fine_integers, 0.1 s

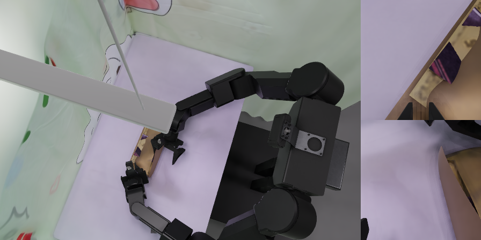R 414 114 48, 0 81 -58, 94 -19 -27, 90. L 531 188 24, 42 -66 -63, -84 -54 0, 13. Camera 299 258 1334, 8 -24 -97, -95 -32 0
41442,11368,4759,-18596,-13173,-6770,9042,53083,18755,2368,22030,-12128,10512,1309

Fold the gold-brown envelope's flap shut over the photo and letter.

40758,11202,6700,-18415,-13242,-7167,8961,52916,18901,1790,22181,-12073,10250,1269
